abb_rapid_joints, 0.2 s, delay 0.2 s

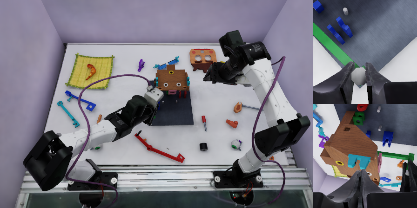R joints 17 94 107 -83 -1 112, 335 -165 259, 30 11 -95, -95 11 -28, 0. L joints -45 74 38 6 -4 -2, 270 48 111, 64 -56 -53, -65 -76 1, 15. Camera -164 54 954, 49 -2 -87, -2 -100 1
T_ROB_R: MoveAbsJ [16.8,94.3,106.8,-83.3,-0.7,112.2], vmax, fine, tool0;
T_ROB_R: g_MoveTo 0.0;
T_ROB_L: MoveAbsJ [-45.2,74.5,37.6,5.8,-3.7,-2.4], vmax, fine, tool0;
T_ROB_L: g_MoveTo 14.6;

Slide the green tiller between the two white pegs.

T_ROB_L: MoveAbsJ [-55.3,83.0,41.9,12.3,-11.0,-6.3], vmax, fine, tool0;
T_ROB_L: g_MoveTo 0.0;
